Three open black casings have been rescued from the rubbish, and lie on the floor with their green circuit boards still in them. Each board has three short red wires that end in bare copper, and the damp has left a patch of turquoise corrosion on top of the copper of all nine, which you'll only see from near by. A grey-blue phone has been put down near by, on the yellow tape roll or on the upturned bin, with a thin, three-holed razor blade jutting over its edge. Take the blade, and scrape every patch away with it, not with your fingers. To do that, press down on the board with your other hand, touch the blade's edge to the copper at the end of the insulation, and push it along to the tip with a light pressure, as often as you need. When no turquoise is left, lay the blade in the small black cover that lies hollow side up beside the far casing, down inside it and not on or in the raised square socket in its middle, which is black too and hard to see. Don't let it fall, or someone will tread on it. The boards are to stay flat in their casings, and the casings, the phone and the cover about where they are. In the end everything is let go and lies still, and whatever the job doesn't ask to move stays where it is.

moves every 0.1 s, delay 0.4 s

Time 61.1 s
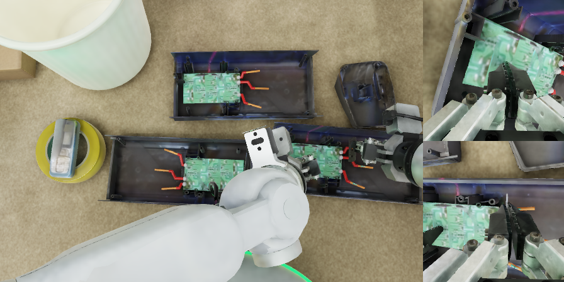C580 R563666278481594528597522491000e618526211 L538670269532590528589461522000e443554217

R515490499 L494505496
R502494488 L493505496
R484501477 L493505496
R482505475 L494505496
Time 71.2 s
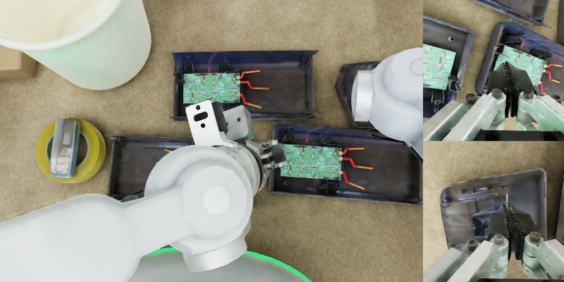C580 R577665296528593523492526404000e584556203 L521647271531591528590462523000e418547218

R501506500
R500505501
R500502501e494503498
Re495502498
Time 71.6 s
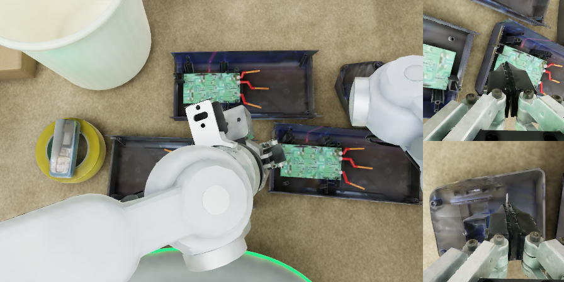C580 R577669295528593523493526404000e582557203 L521647271531591528590462523000e418547218

hold
hold
hold
hold
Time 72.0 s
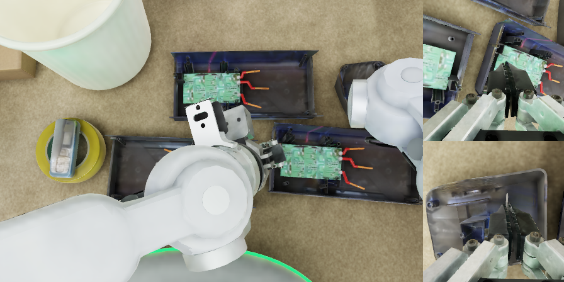C580 R578670296528593523493526404000e581557203 L521647271531591528590462523000e418547218

R499500501500500500514
R499500500500500500511
R500500500500500500509
hold
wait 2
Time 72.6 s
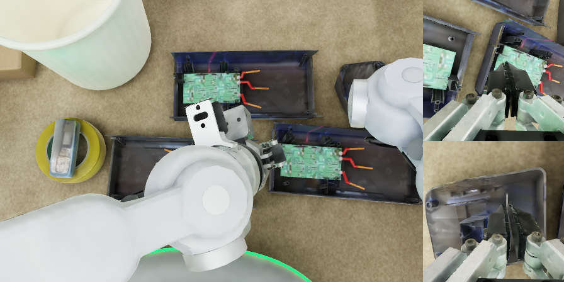C580 R577670295528593523493526404011e581557203 L521647271531591528590462523000e418547218

hold
R500498500
R499496499
R497484497
R497474494
R498468496
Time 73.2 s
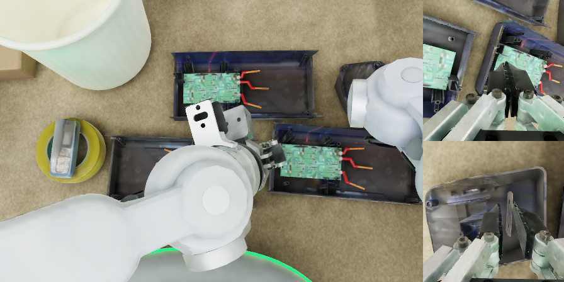C580 R577670295528593523493525404011e582557202 L521647271531591528590462523000e418547218

R500468497e512501485
R503468498e509502484
R503468496
R503480499
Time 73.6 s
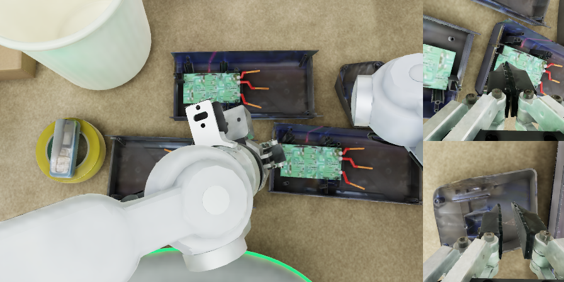C580 R577660293528593522493525403011e586557199 L521647271531591528590462523000e418547218

R501492501
hold
hold
hold
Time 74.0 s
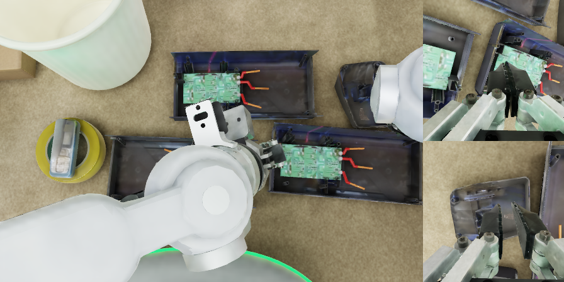C580 R578650292528593523493526404011e589556195 L521647271531591528590462523000e418547218

hold
R501496500500500500540 L495495500499500500540
R501492500500500500540 L490490500500500500540
R500490501500500500536 L487486502501500500540
R500490501500500500517e495504495 L488485501500500500530
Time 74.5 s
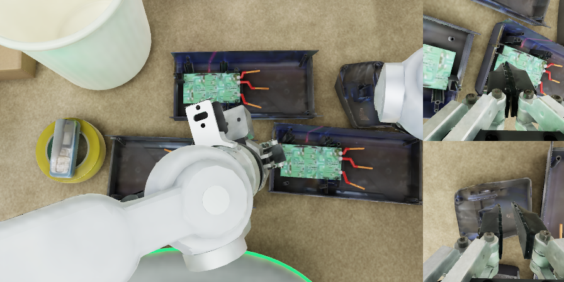C580 R577650292528593523493526404016e590556195 L521647271531591527590462523004e417547218

R500494502500500500507e494504495 L494490501500500500517
R496499500 L499495501500500500508
R497501499
R498501500
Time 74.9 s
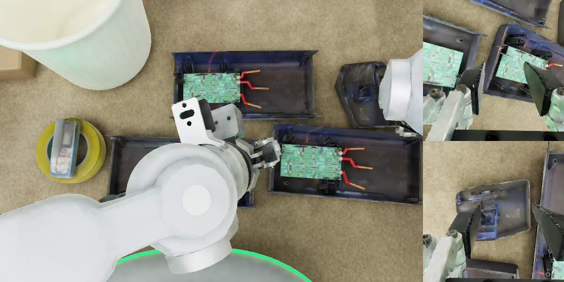C580 R579646292529593522493525404056e590556194 L516643271531591527590463523051e414545217

R498500500
R497500500
hold
hold
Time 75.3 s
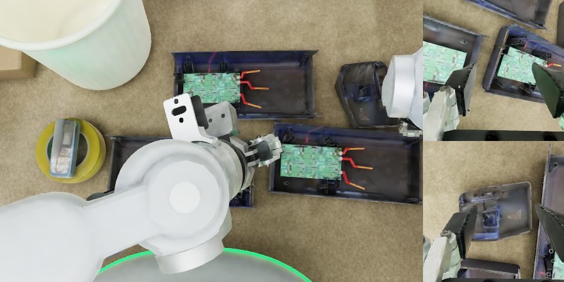C580 R578646292528593522493525404057e589557194 L516643271531591527590463523056e413545217

hold
hold
hold
hold
hold
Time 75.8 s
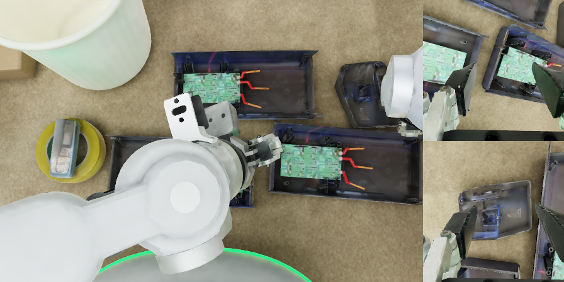C580 R578646292528593522493525404057e589557194 L516642271531591527590463523056e413545217

hold
hold
hold
hold
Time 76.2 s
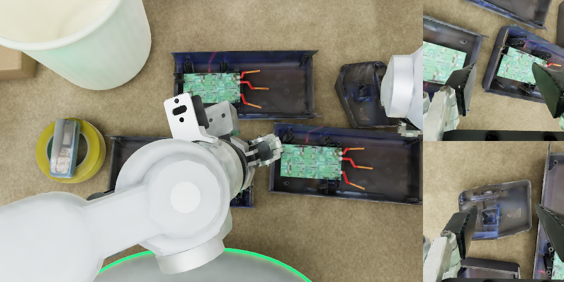C580 R578646292528593522493525404057e589557194 L516642271531591527590463523056e413545217

hold
hold
hold
